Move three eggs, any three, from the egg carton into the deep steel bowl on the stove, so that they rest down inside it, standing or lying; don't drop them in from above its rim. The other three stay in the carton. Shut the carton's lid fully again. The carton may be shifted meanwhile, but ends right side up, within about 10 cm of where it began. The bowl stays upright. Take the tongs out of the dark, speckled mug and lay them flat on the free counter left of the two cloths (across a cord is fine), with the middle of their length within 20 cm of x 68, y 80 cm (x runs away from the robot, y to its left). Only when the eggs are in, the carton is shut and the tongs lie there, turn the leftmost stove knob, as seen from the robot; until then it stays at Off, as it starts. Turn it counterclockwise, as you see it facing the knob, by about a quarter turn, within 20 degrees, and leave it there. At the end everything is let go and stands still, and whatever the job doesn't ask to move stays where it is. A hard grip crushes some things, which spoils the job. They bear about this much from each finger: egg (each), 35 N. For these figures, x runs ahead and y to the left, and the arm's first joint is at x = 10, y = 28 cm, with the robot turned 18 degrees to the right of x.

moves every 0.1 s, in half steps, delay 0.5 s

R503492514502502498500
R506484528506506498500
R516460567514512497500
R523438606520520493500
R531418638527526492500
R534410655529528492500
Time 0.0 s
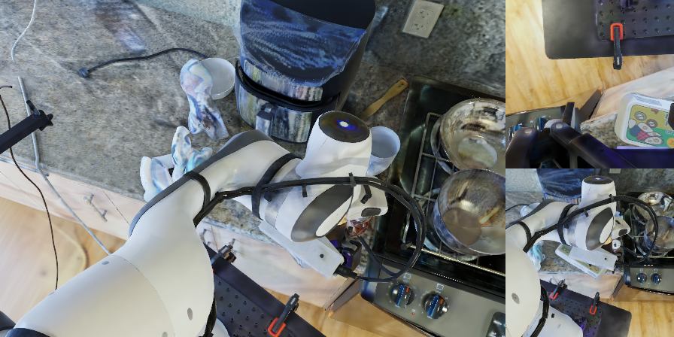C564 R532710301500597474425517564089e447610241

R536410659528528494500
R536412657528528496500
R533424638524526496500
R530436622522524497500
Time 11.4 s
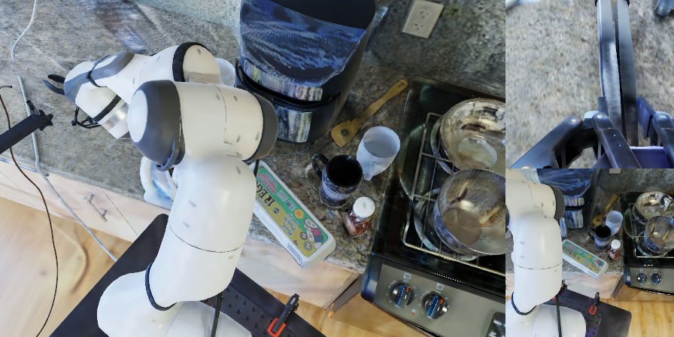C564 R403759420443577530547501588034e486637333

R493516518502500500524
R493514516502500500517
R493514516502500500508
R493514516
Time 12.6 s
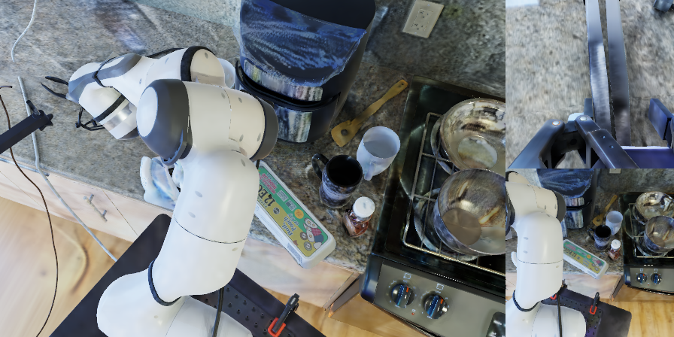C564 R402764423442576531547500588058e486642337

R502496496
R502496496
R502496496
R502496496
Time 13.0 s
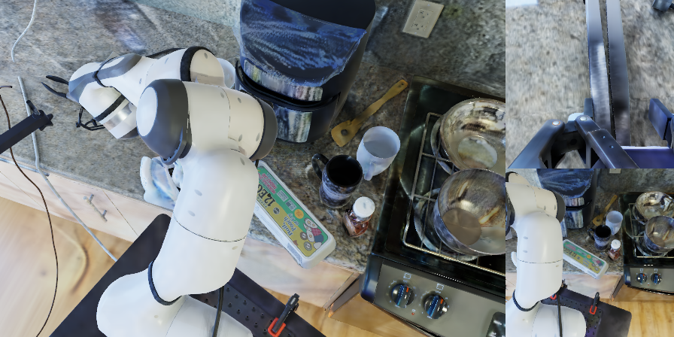C564 R402764424443576531547500588058e486643337

R502498496
R502498496
R502498496
R502498496
R502498496
R502498496
R500500496
R500500496
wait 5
R502488500
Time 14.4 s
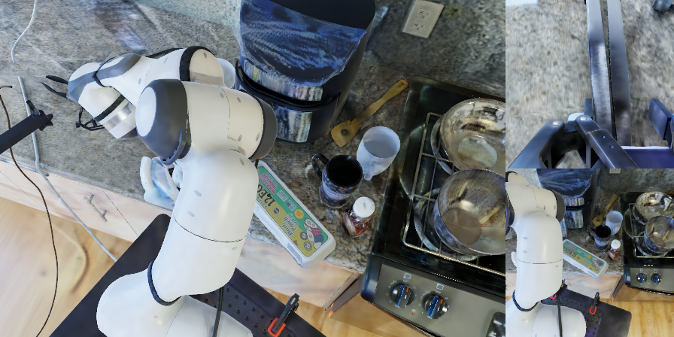C564 R402764423443576531547500588058e486642337

R500474500
R502440498
R500408494
R524374470498488494531
R548352445499474486531
R575346419499462478528
R595350402500456470519
R614384387502446462510
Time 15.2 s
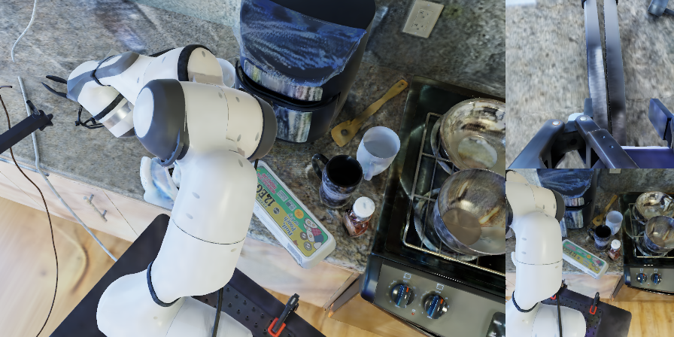C564 R403759424443576532547498588058e485637333

R622416380505436458500
R631456372507426454500
R635482373509420452500
R635498373511414451500
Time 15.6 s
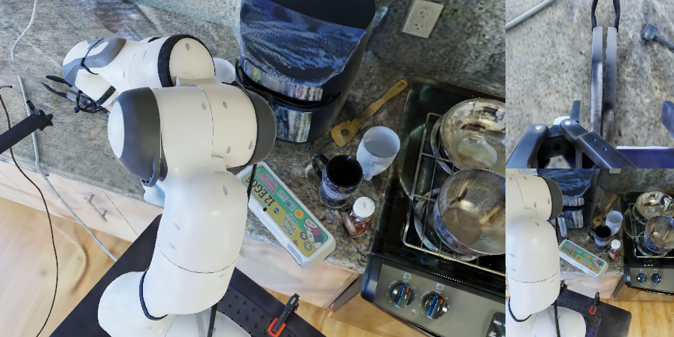C564 R410738419444579524533495594087e482621318

R635502375511412451500
R636502379511410451500
R636498381511410451500
R636496383507408454500
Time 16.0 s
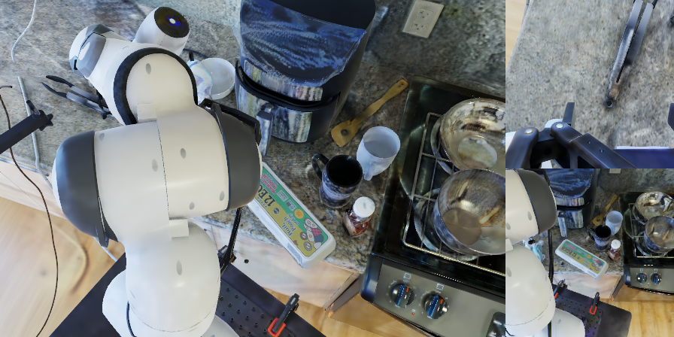C564 R429728402456589510500489599088e475608297

R634494383503406458500
R630494384488404469500
R626494388475402478500
R619494396461398489500
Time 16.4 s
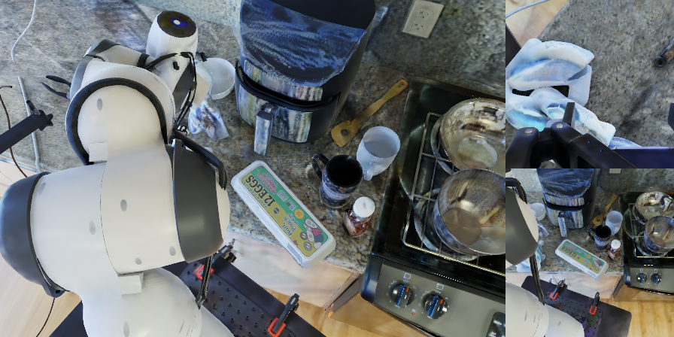C564 R450729385477597500457490590088e466604283

R615498403448398499500
R614500409440398502500
R612502415435398506500
R609502423433400510500
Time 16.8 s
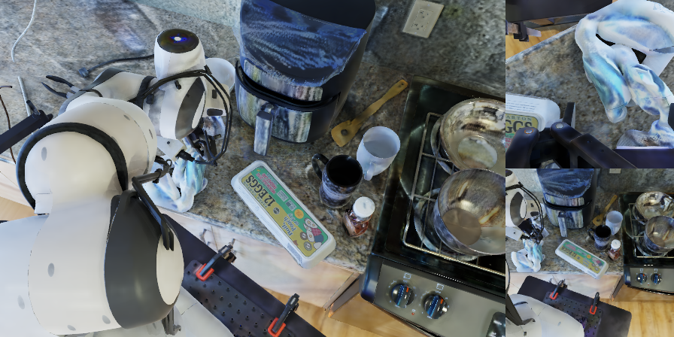C564 R471730366498599490422505562088e459603272

R609504427433400510500
R611504431433402510500
R613506431433402510500
R606520443441414510500
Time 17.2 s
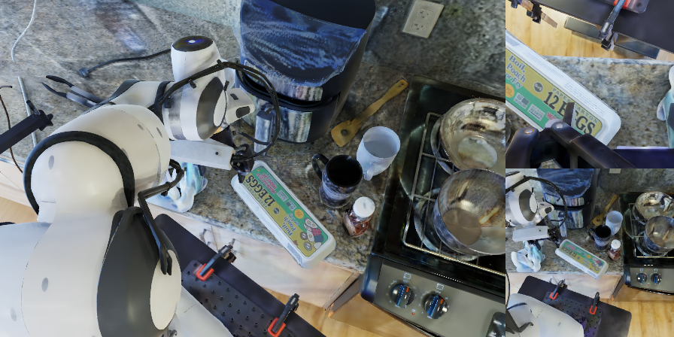C564 R490729347514592465403521515088e460603272

R601534457449428509500
R589554484465450510500
R582572507477466511500
R567580524487478513500
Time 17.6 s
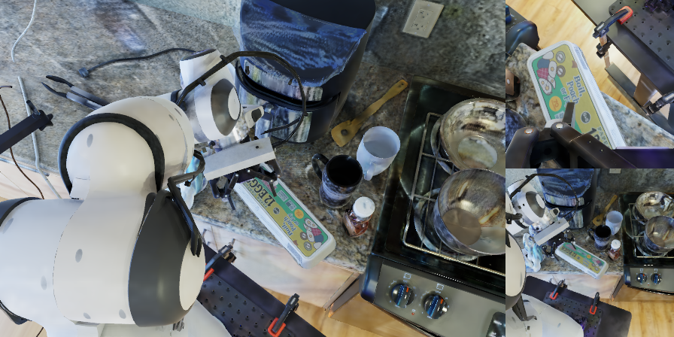C564 R511729332538575446411515458088e465603277

R556580532491484513500
R538566537495488512500
R525554540497490510500
R511538539499492508500
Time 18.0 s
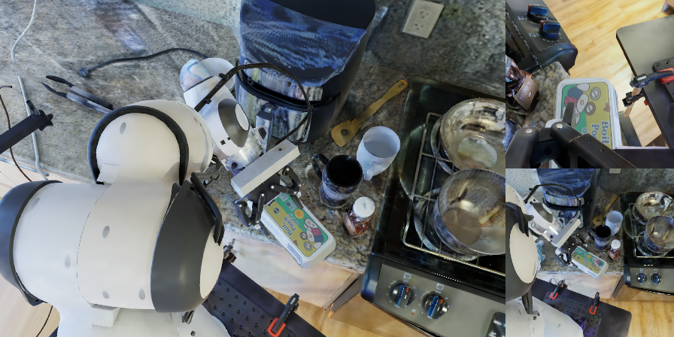C564 R524732325551565444422507437088e470603281

R506528536502494506500
R502522534504496504500
R502518532504496504500
R500516532504496504500
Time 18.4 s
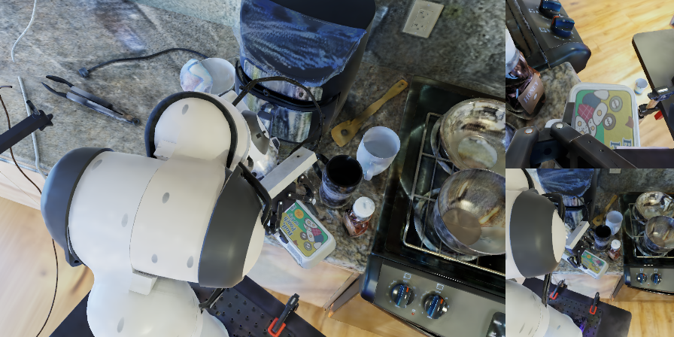C564 R532740324552563443426501433088e479604288

R500518530502496504500
R500516526502496504500
R499514518
R497510510
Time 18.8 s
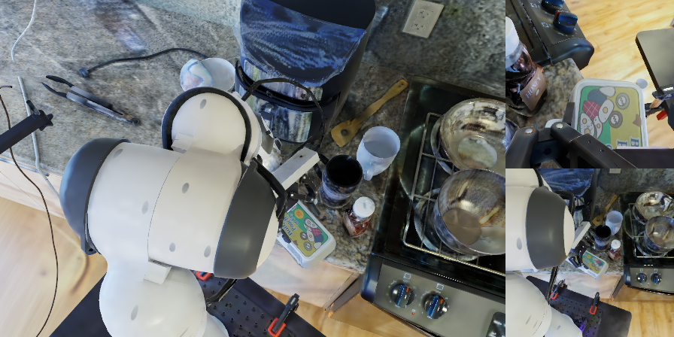C564 R532741325552563443426500433088e482605290

R498504504
hold
R500496498
R500494498
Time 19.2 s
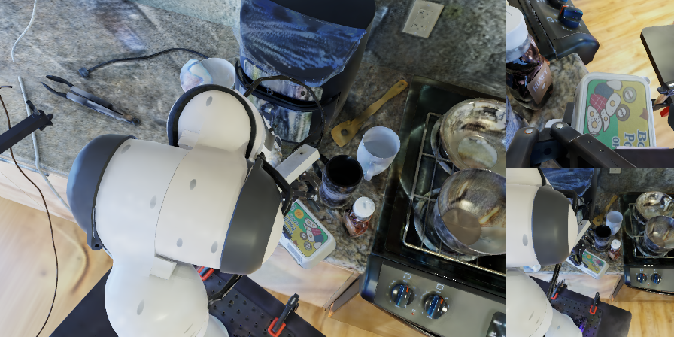C564 R532743328552565444427500432088e483606291

R500494498
R500494498
R500494498
R500494498
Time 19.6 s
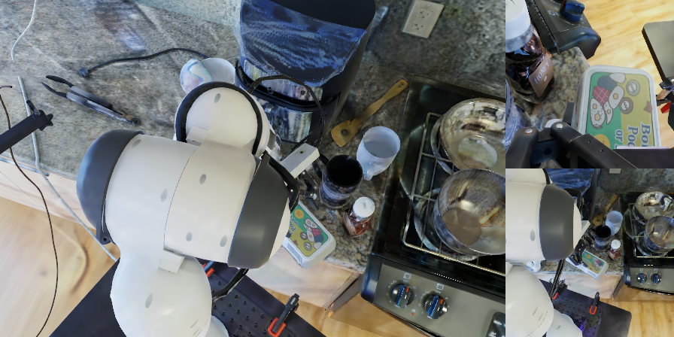C564 R532744329552565445427500432088e485607293

R500496498
R500496498
R498498496
R498498496
R498500496
R498500496
R498500496
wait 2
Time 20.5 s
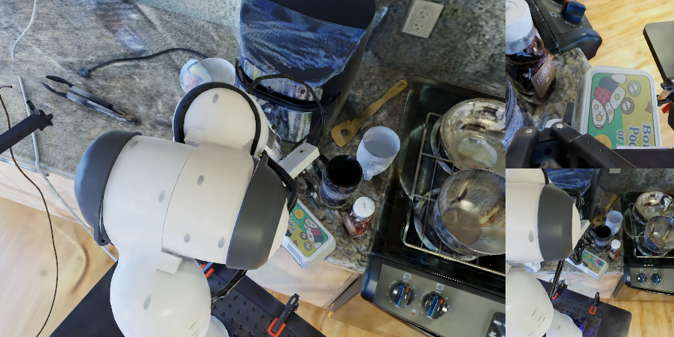C564 R532743329552565445427500431088e484606292

hold
hold
hold
R502504496
R507506492498500498500
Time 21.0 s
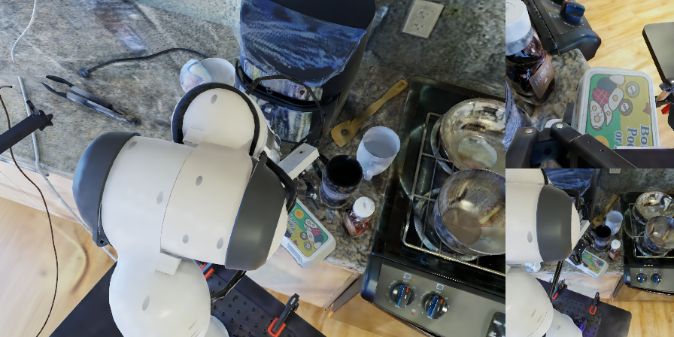C564 R532743329552565445427500431088e484606292

R511512485494500496500
R515516481492500493500
R517518479490500493500
R515518483492502493500
R515518485492502493500
R515516487492502493500
R517516485492502493500
R515514487492502495500
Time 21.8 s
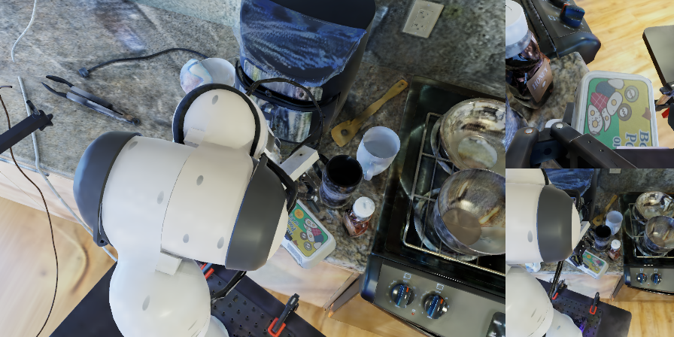C564 R533744326554563444428500431088e485607292

R515514489492502495500
R513512491492502495500
R512510495494502496500
R510508497494502496500
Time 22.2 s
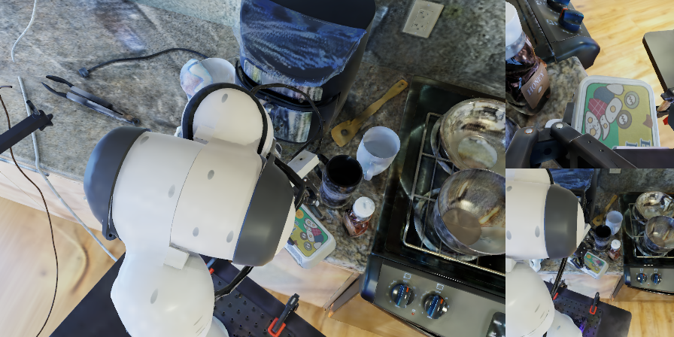C564 R535746324555561443428500431088e486607294

R510506499496502496500
R508506501
R508506501
R508506501
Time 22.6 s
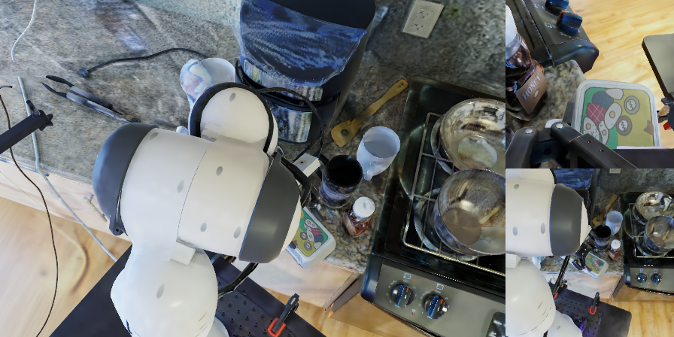C564 R535747323556559442428500431088e488608295

R506506502
R504504506
R502502506
R500500506
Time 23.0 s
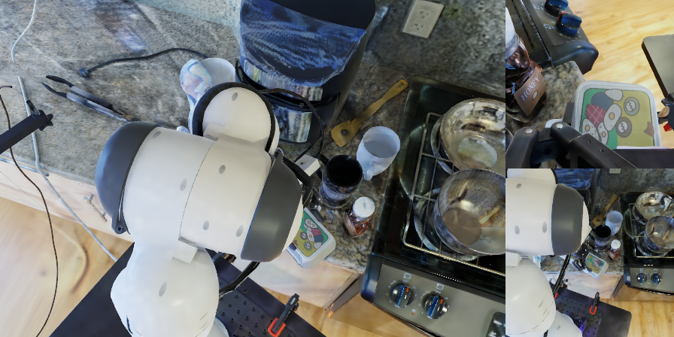C564 R536747322556559441428500431088e489608296

hold
hold
hold
hold
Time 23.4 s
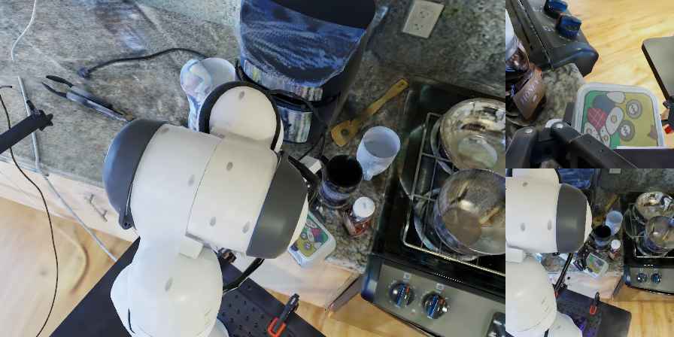C564 R537748322556557440427500432088e490609297

hold
hold
hold
hold
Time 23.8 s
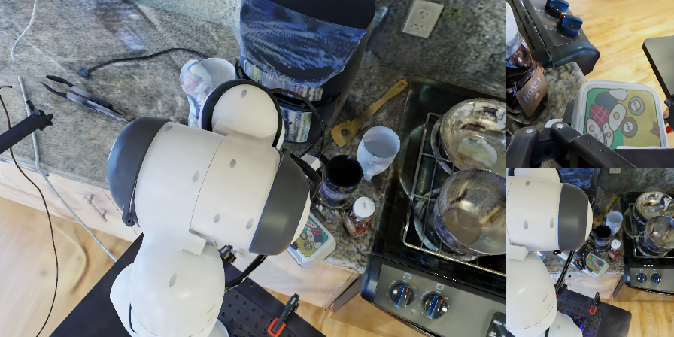C564 R536748323556557440427500431088e490610297

R500500498
R502500500
R502506498
R502512500
R500514500
R498516500
R498518500
R498516502
R498514502
R498512502
R498512504
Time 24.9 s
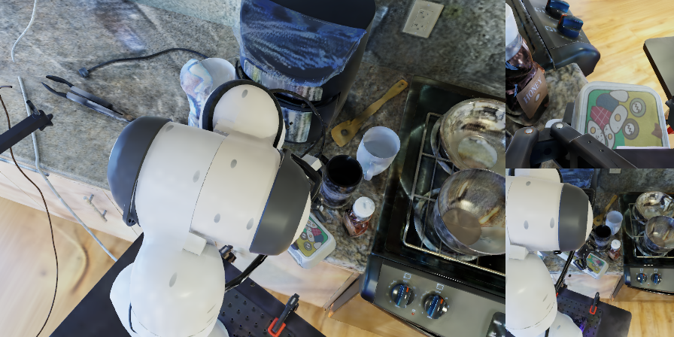C564 R537748323557557440427500431088e491610298

R498510504
R498510504
R498508504
R500506504
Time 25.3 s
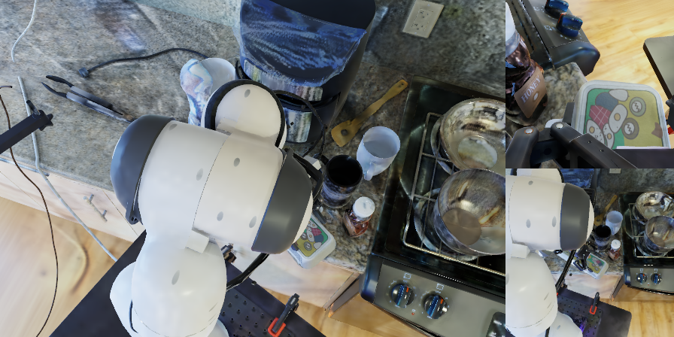C564 R537749322557557440427500431088e491610298

R500504504
hold
hold
hold
hold
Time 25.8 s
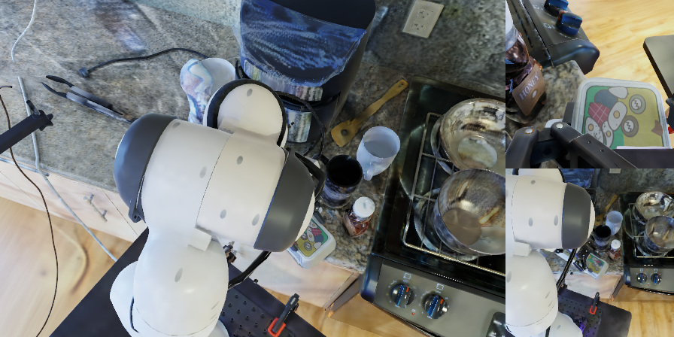C564 R537750323557557440427500431088e492611299

hold
R500500498500500500490
R500500498500500500490
R500500498500500500492
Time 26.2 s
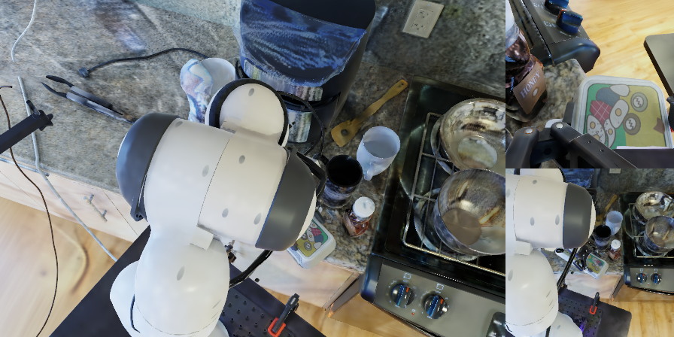C564 R537750323556557440427500431087e492611299

R500500498500500500493
R500500498500500500494
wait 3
R498498498502500498490
R498496496504500494490
R494492494511500487490
R493488491517500479490
R489484489522500473490
R487482489524498472490
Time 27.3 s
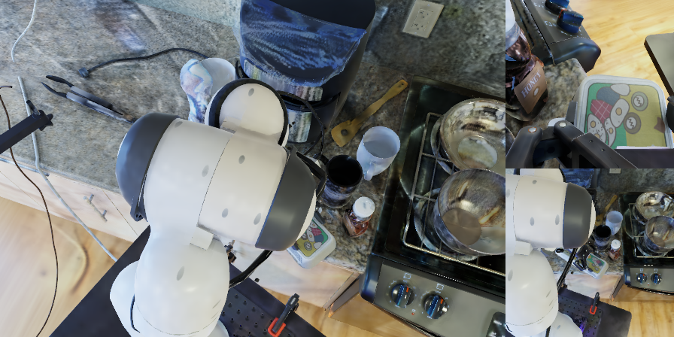C564 R537750323556557440427500431085e492611299

R485482487526498470490
R485482487526498470490
R483484487526498470490
R483484487526498470490
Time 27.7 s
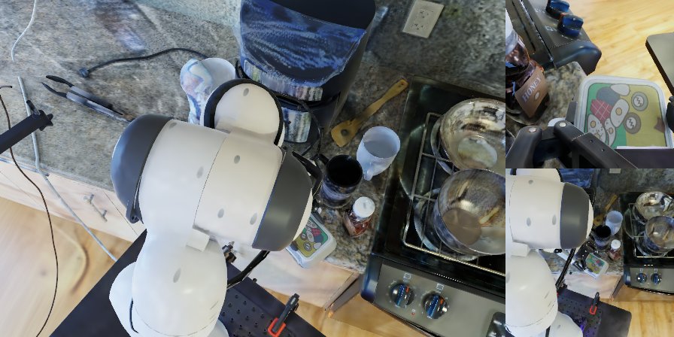C564 R536749322561555443427511432085e489610298

R483486485526498470490
R483486485526498470490
R481486485526498470490
R483486487526498468490
